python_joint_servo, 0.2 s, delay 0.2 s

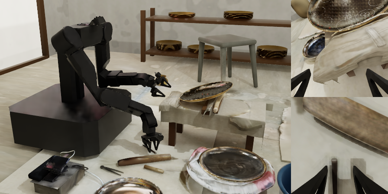R joints -34 -5 46 -34 -67 -56 27, 456 -86 27, 17 -13 -98, -56 -83 1, 45. L joints -5 -13 -5 105 -7 -2 -33, 438 239 283, 92 3 -38, -11 -94 -33, 99. Camera 985 -1669 963, -32 88 -34, 94 34 0
right.servo_j([-0.586, -0.090, 0.807, -0.600, -1.172, -0.976, 0.478])
right.gripper.move(0.045)
left.servo_j([-0.080, -0.225, -0.087, 1.833, -0.120, -0.031, -0.575])
left.gripper.move(0.099)

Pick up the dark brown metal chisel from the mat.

right.servo_j([-0.585, -0.099, 0.802, -0.605, -1.173, -0.973, 0.478])
